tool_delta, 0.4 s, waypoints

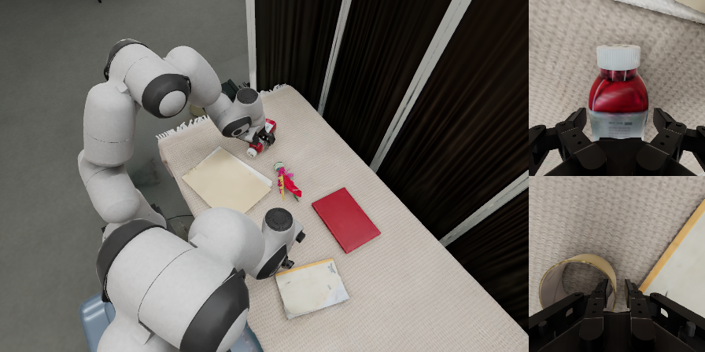R 38 1030 319, 1 100 0, 74 0 -68, 22. L -21 1040 836, 11 97 21, -90 0 45, 85. Camera 1070, 0 85 53, 100 0 0

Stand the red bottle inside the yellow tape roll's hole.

R499495484500499500478 L497498503500500500460
